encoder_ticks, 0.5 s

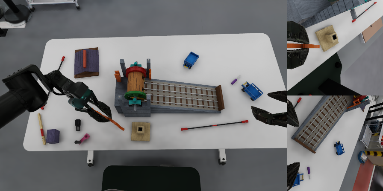R joints -19 -119 54 -125 -82 -6 13, 396 -367 223, 61 42 -67, 58 -82 0, 75. L joints -68 56 -92 -81 30 -20 -72, 367 168 101, -35 -63 -69, -87 49 0, 9. Camera 146 -4 860, 39 4 -92, 2 -100 -4
1836,700,2659,627,1111,1981,2199,75,1272,2686,1006,1125,2391,1824,1227,9

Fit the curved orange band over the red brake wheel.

1836,700,2659,627,1111,1981,2199,76,1192,2660,1014,1111,2386,1930,1149,0
